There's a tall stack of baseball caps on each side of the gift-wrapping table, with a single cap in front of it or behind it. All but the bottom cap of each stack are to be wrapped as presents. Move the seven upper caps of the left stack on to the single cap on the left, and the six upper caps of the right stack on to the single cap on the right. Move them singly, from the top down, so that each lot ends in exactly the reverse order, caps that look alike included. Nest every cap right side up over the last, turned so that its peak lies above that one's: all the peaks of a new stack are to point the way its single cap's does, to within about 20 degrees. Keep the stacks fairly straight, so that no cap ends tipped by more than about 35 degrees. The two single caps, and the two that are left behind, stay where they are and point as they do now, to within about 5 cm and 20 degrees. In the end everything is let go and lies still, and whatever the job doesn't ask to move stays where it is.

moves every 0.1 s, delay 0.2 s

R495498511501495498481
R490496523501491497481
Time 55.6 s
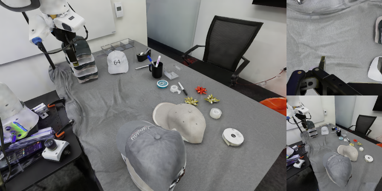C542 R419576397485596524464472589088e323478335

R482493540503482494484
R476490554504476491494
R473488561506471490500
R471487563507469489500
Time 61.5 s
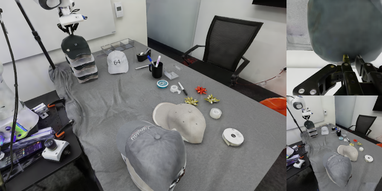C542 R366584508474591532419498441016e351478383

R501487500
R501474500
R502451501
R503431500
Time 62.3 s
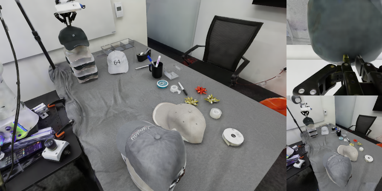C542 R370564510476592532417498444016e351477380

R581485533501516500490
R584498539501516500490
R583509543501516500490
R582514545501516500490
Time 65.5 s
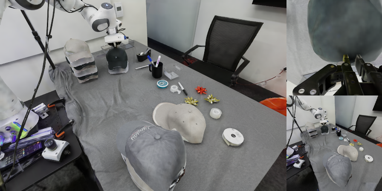C542 R435621531492591541402500481016e379514417

R498497499
R499496498
R499497498
R499498499
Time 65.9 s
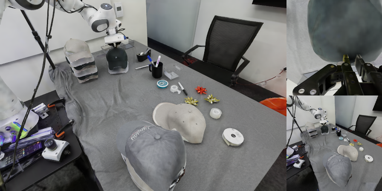C542 R435621531492591542402500481016e379513416

hold
hold
hold
hold
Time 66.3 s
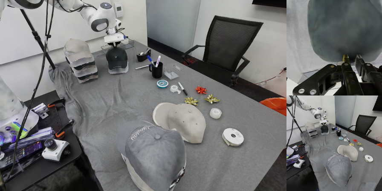C542 R435620531492591542402500481016e379513416

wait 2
R500500500500500500540
R500500500500500500540
R500499500500500500540
R500498500500500500540
R500483498500500500534
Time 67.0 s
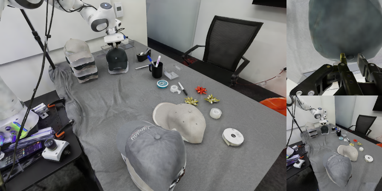C542 R435620531492591542402500481035e379512416

R500468495500500500525
R494446488499497501516
R486430481498494502507
R470425472497490502500
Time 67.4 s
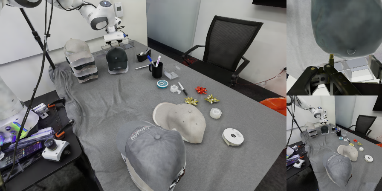C542 R435614532493590544402502481070e377509414

R458427466496487502500
R442440461496486501500
R430452459496485501500
R420468459496484501500
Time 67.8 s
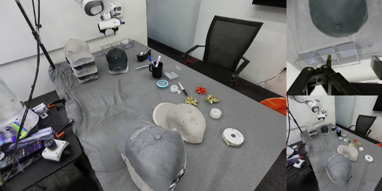C542 R426590527487589543404500471070e372497405

R415478458496484500500
R414486459496484500500
R415490459496485499500
R416496461497485499500
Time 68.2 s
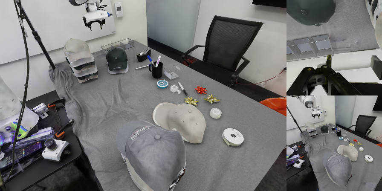C542 R402581519479589539410497457070e363485394

R417500464497485499500
R427509471498488499500
R436517479499492499500
R457524489500496499500
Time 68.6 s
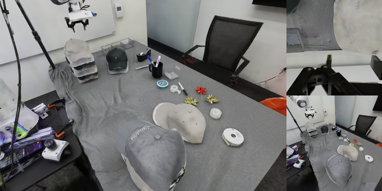C542 R375580510472590533417495444070e355479385

R473528497
R488526503
R497523507
R501516510
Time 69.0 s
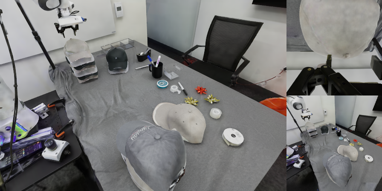C542 R362588506472591530420495441070e352478383

R502509510
R502504510
R502501510
R502500510
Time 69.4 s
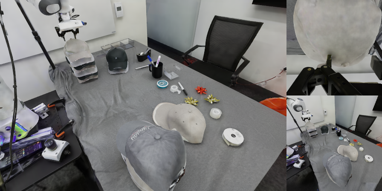C542 R362592506472591530419495441070e352479384

R502500510
R501500509
R501500508
R501500506
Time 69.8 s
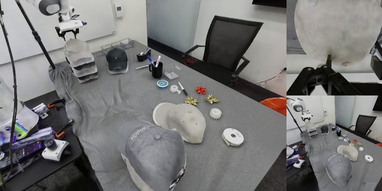C542 R362591506472591531419496441070e352479385

R501500504
R501500502
hold
hold
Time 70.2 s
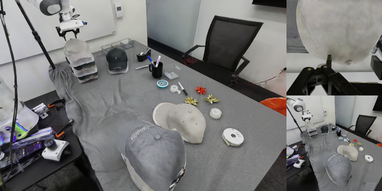C542 R362592508472591532419496441070e353479386

hold
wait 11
R500500498500500500460
R500500498500500500460
R500500498500500500460
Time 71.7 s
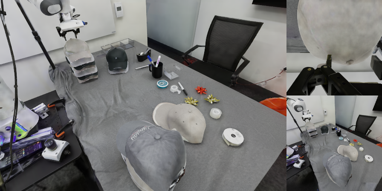C542 R362592508472591532419496441067e353479386

R500500498500500500460
R499500498500500500460
R499500498500500500463
R499499498500500500473
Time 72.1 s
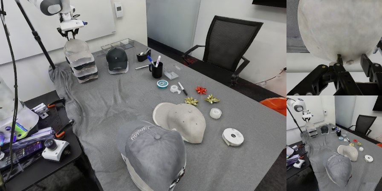C542 R363592508472591532419496441027e353479386

R500499499500500500483
R500499499500500500484
R500499499500500500484
R500499500500500500484
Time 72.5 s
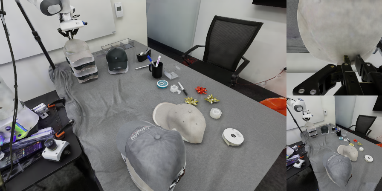C542 R362592508472591532419496441016e352479385

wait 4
R500486500
R500473500
R502449501
R504431501
R525427509499506499490
R546431516499511498490
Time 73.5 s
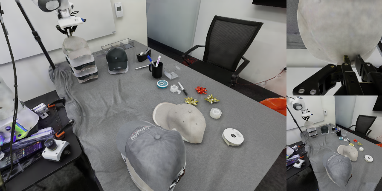C542 R362581508471590533420496440016e351478382

R568453525498515498490
R581474531497517499490
R588493537497518499490
R591505543497519500490
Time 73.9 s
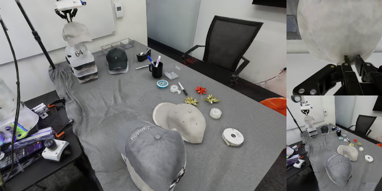C542 R377561512477589538414500449016e353477379

R591514547497518500490
R590519549497518500490
R587531547497517499490
R584541546497517499490
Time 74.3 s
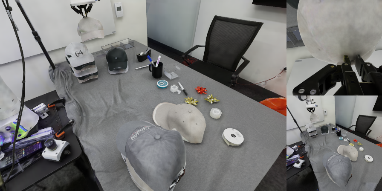C542 R402561522484589543406500465016e360482388

R572558540497513499490
R562571537497509499490
R546577531498505498490
R533578526499503498490
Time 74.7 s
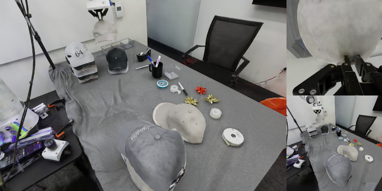C542 R423573530488590543403499476016e370492400

R520571520
R511563516
R506552513
R504546511
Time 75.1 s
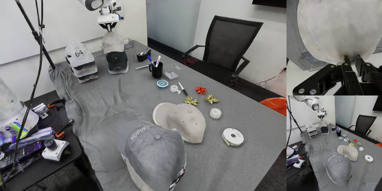C542 R431594533490591541402499479016e376502408

R504540507
R504537504
R504533501
R503531499
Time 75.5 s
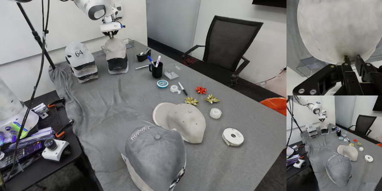C542 R431605533490590542402499479016e378506411

R502527499
R501525499
R500520500
R500516502
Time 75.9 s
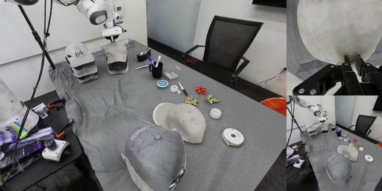C542 R432610532490590542402499479016e380508412

R500512503
R500511504
R500510504
R500511503
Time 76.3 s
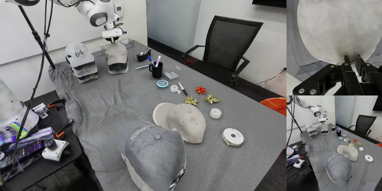C542 R432612532490590542402499479016e380509412

R500510503
R500508502
R500504502
hold
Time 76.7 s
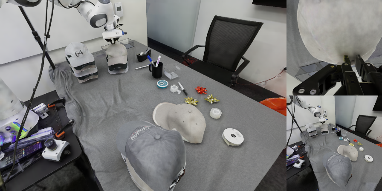C542 R432614532491590542402500479016e380509413

R500498501
R500497501
R500497501
R500498501
R500498501
hold
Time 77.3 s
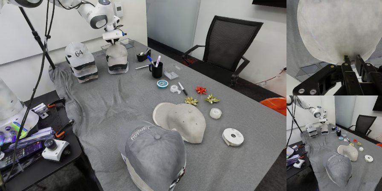C542 R432615532491590543402500479016e381510413

hold
hold
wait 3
R500500499499500500540
R500500499499500500540
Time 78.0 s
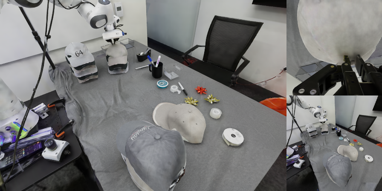C542 R432614533491590543402500479016e380510413

R500499499499500500540
R500498498499500500540
R499484493499500500534
R498469489499500501525
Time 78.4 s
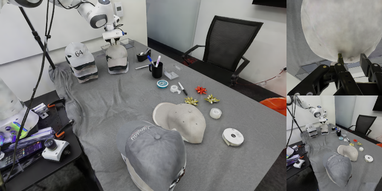C542 R432614533491590543402501479044e380509413

R483450479498497500516
R468438469498493500507
R446441460497490499500
R429450452496487498500
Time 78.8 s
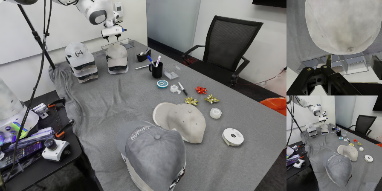C542 R431603532491589544403501477069e377504409

R416465449496486497500
R409476447496485497500
R408485447496484496500
R410490449496485496500
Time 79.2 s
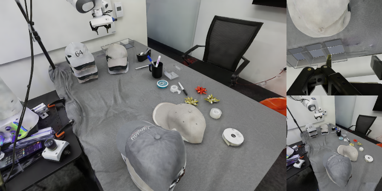C542 R410589524486590541406501465069e368490399

R413495452497485495500
R415499455498485494500
R424509462499488494500
R432517468500490494500
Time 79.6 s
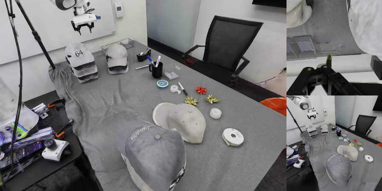C542 R383586513480592535413500451069e358482389

R453526478500494495500
R470531487501497496500
R487529495501500497500
R495527501
